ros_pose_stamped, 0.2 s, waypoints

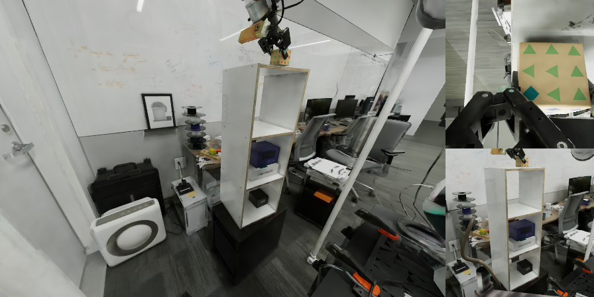R 648 -57 335, -4 -69 -72, 100 -6 1, 58. Camera 170 517 215, 78 -49 -40, -52 -85 3
pose: {position: {x: 0.6482, y: -0.0567, z: 0.3350}, orientation: {x: 0.676, y: 0.636, z: -0.269, w: 0.258}}
gripper: {position: 0.0581}

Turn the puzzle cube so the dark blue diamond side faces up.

pose: {position: {x: 0.6527, y: -0.0571, z: 0.3359}, orientation: {x: 0.674, y: 0.632, z: -0.283, w: 0.258}}
gripper: {position: 0.0392}
